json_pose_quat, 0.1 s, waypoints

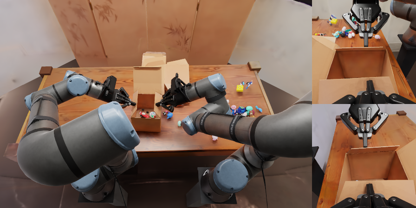R 337 -3 184, 3 79 -61, 100 -6 -4, 1. L 339 120 184, -6 -84 -54, -100 5 3, 0. Camera -159 7 983, 53 0 -85, 1 -100 0
{"right": {"position": [0.337, -0.003, 0.184], "rotation": [0.315, -0.660, -0.608, -0.310], "gripper": 0.001}, "left": {"position": [0.339, 0.120, 0.184], "rotation": [0.357, 0.612, -0.630, 0.320], "gripper": 0.000}}

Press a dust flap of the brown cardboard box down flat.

{"right": {"position": [0.338, 0.016, 0.166], "rotation": [0.315, -0.659, -0.608, -0.311], "gripper": 0.000}, "left": {"position": [0.338, 0.101, 0.168], "rotation": [0.358, 0.611, -0.628, 0.321]}}
